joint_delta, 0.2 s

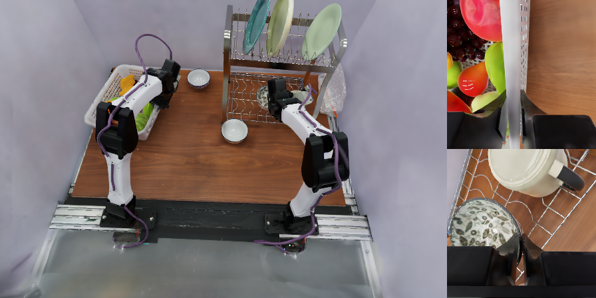R joints 13 100 73 -24 32 73, 453 -261 135, 63 -40 -67, -77 -44 -47, 6. L joints -16 123 106 -54 -27 5, 460 255 106, 40 36 -84, -18 -87 -45, 12. Camera -158 -35 916, 46 0 -89, 3 -100 2

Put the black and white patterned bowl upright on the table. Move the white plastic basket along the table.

R500504498502500500494 L498502501505501500488
